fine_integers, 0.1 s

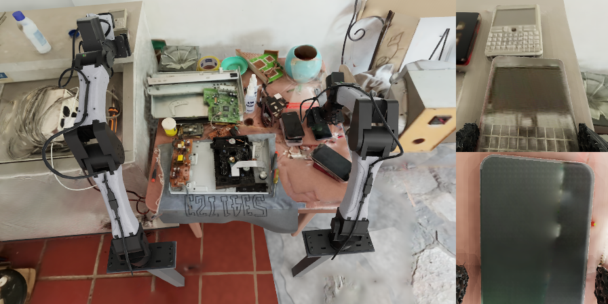R 457 -360 20, 25 2 -97, 6 -100 0, 88. L 639 368 316, 92 2 -40, 2 -100 0, 68. Camera -189 33 895, 53 -2 -85, -7 -100 -2
45678,-35953,1953,-31035,-938,-3915,8769,63934,36772,31637,-26185,-323,-17156,6833

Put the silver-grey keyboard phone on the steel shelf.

45611,-36001,1868,-31049,-899,-3840,8664,64386,36466,30753,-26240,-233,-17196,5736
